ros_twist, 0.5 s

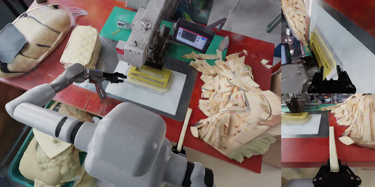R 133 -218 21, 90 -1 -43, -2 -100 -1, 21. L 394 216 55, 39 -75 -53, -33 42 -84, 39. Camera -20 -46 1050, 34 12 -93, 34 -94 0

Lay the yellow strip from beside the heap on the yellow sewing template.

right_twist: {linear: {x: 0.001, y: -0.001, z: 0.046}, angular: {x: 0.00, y: 0.00, z: 0.00}}
right_gripper: {position: 0.009}
left_twist: {linear: {x: 0.000, y: 0.000, z: 0.000}, angular: {x: 0.00, y: 0.00, z: 0.00}}
left_gripper: {position: 0.040}
